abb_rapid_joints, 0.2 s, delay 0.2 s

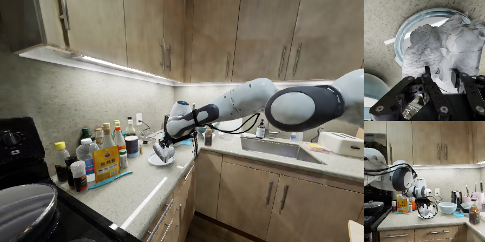R joints -1 62 9 -56 -9 145 3, 894 63 97, 45 5 -89, -10 100 0, 35. Camera 268 438 434, 76 -62 -21, -63 -77 3
MoveAbsJ [-1.0,61.9,8.6,-55.8,-9.1,145.0,2.9], vmax, fine, tool0;
g_MoveTo 35.4;

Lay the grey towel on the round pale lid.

MoveAbsJ [0.0,63.0,7.4,-55.8,-9.5,148.0,5.2], vmax, fine, tool0;
g_MoveTo 0.0;
